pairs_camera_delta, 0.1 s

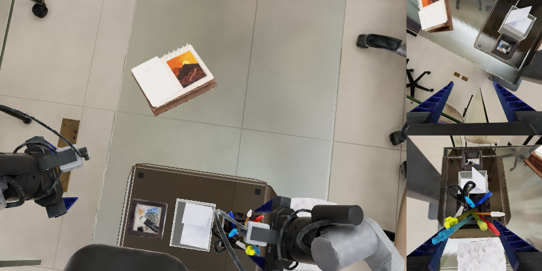R 112 211 1241, -56 8 82, 14 -97 19, 95. L -286 86 1217, 37 4 93, 34 92 -18, 99. Camera 1359, 1 -19 -98

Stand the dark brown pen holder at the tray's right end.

R: position x=+13 y=-3 z=-20 rotation rx=+0.2 ry=+0.0 rz=+0.1 grip=+1 | L: position x=+0 y=+0 z=+0 rotation rx=+0.0 ry=+0.0 rz=+0.0 grip=-1
